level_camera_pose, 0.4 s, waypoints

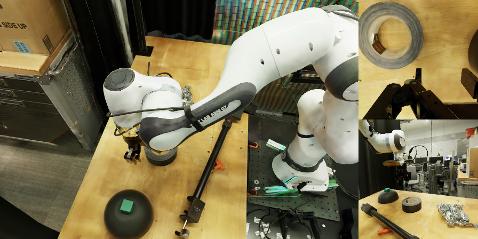R -128 715 368, 1 100 1, -25 1 -97, 54. Camera 852, 0 82 57, 100 0 0
R468679342501600501475501403054

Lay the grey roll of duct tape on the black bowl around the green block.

R484686370500600500475500403054
